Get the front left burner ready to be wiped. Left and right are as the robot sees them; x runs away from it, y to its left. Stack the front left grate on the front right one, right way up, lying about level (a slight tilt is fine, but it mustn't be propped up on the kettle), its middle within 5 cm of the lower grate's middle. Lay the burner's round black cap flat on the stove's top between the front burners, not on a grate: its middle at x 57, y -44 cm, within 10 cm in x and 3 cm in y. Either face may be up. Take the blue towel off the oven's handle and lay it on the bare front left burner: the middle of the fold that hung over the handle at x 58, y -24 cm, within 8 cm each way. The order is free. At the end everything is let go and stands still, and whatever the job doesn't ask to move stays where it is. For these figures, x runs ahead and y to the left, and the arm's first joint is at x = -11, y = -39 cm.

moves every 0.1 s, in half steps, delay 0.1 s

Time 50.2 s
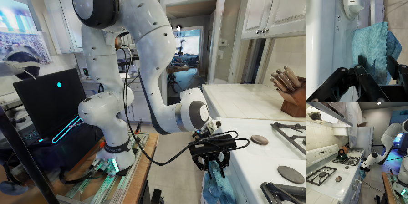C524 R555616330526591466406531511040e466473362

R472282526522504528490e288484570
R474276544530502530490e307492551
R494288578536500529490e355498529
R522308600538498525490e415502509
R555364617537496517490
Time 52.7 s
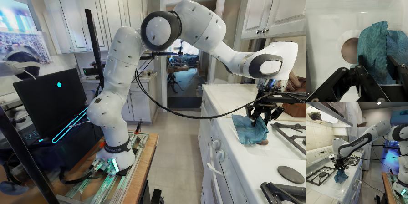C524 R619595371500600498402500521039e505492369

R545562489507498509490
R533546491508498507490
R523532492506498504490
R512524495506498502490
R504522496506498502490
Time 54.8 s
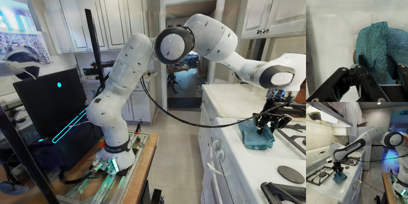C524 R625603369496600501402496520039e513501368

hold
R496498502
R496498500
R496498500
R496498500
R496498500500500500540
R496500500500500500540
R496500500500500502540
R496502500500500502538
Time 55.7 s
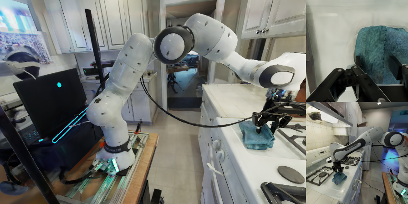C524 R625603370497600501402497520057e513501368

R496502500500500502529
R496502500500500502520
R496500500500500500511
hold
hold
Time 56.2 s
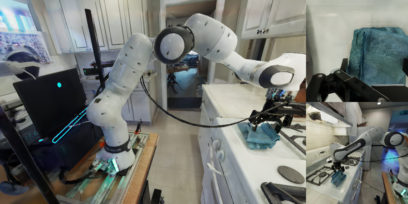C524 R625603370496600501402496520086e513501368

hold
hold
hold
hold
hold
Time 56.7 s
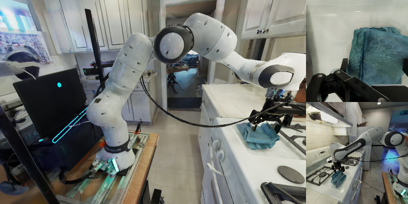C524 R624603370496600501402496520086e513500368

hold
R502480498
R502460498
R498432498
R494412498
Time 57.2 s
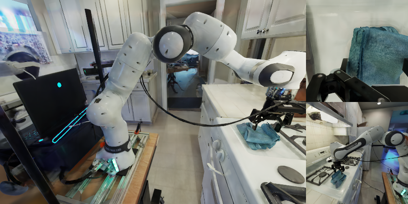C524 R625599370498600501402498520086e511498369

R478400500
R468396503
R451406508500500502500
R435418513500500500500
R429438513
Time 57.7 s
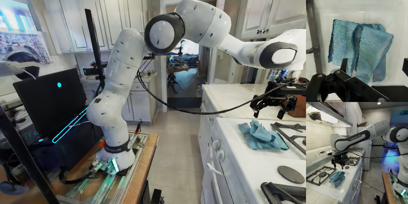C524 R621581370500600500402500519086e504491369

R427452512500502500500
R447472508
R465488505
R484498503
R496504504
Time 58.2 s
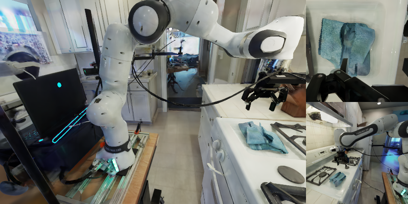C524 R612575371499600500402499519086e495484369

R504504502
R506502502
R506500502
R506500502
R504500502
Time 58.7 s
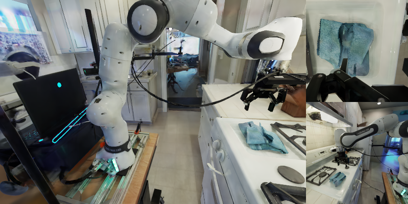C524 R611575372500600500402500520086e495484369

hold
hold
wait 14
R504522498500504500500
R506542498500508500500
R506570496500512500500
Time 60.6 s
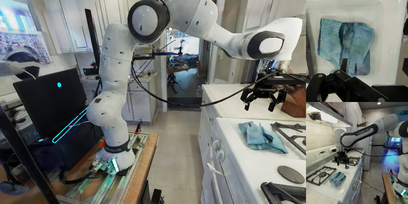C524 R612576372500600500402500521086e495484369

R506590494498516500500
R502590494498516502500
R498594496498518502500
R498586496498518500500
R496566496500514500500
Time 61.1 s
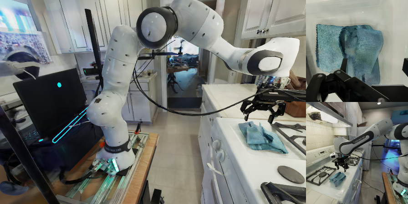C524 R615593372499600500405499532086e501489369

R494556496500510500500
R492548497500508500500
R490532499
R490530499
R490528499
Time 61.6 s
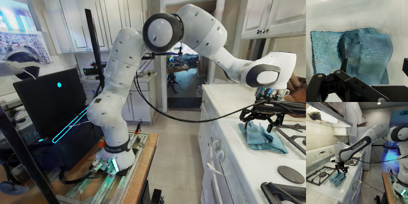C524 R616602371499600500407499536086e505492369

R488528499
R488524499
R488522499
R488520501
R488520501
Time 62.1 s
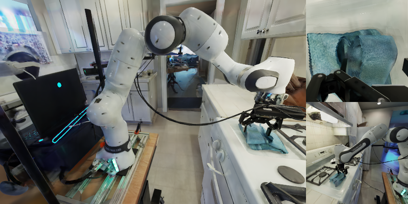C524 R616606371499600500407499537086e506493369

R488522501
R488520499
R488514499
R488508499
R488502499
